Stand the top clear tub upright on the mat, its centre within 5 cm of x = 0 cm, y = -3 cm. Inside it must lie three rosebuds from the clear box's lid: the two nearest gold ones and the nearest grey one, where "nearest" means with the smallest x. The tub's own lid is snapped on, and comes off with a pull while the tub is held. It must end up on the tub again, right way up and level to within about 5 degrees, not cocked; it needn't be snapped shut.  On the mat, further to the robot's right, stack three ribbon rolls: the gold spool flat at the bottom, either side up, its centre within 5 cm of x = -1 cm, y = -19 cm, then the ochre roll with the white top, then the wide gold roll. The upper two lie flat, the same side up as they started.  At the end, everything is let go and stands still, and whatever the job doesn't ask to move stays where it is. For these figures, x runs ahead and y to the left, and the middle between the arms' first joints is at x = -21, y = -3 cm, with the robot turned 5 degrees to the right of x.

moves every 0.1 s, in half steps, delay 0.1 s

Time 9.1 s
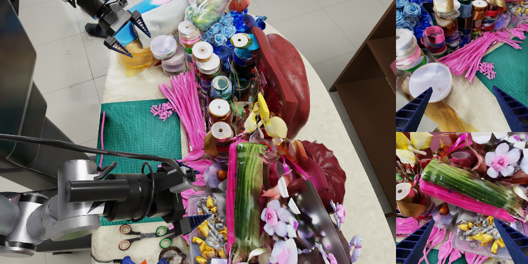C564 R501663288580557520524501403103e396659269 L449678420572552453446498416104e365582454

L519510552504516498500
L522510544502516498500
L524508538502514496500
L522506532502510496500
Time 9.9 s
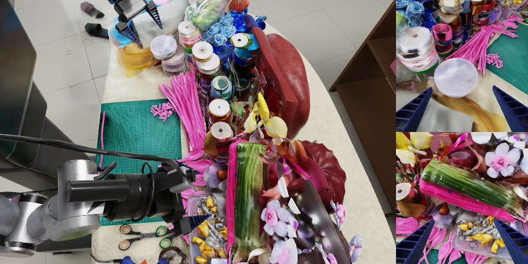C564 R501663288580557520524501403103e396659269 L455681434563550440431500427104e375591457

L506504512500504500500
L508502510
L506504510500504498500
L506504508
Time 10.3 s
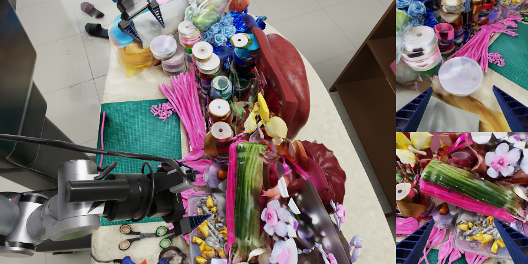C564 R501663288580557520524501403103e396659269 L456682436561550439429500429104e375594457

L506504508
hold
hold
hold
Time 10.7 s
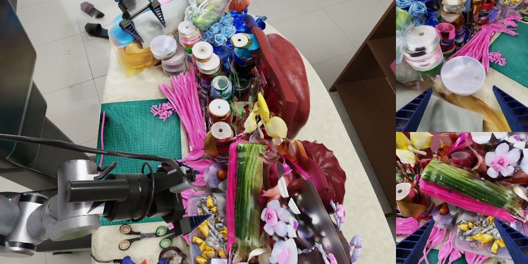C564 R501663288580557520524501403103e396659269 L457682437561549438429500430104e376597456

hold
L506506490
L514514480
L522518472
L524518472
